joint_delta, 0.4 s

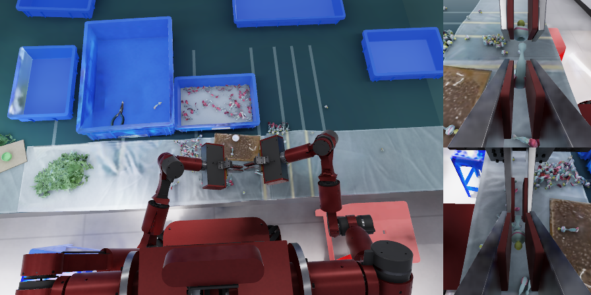R joints 124 -78 -97 -93 68 106 -58, 380 -132 136, -1 75 -66, 100 1 1, 10. L joints -90 -122 121 -102 -24 87 56, 381 -98 110, 0 -87 -49, -100 -1 0, 9. Camera 53 -10 1284, 34 -2 -94, -5 -100 1

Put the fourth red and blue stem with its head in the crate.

R499489492507489491501490 L499497503502503504495491
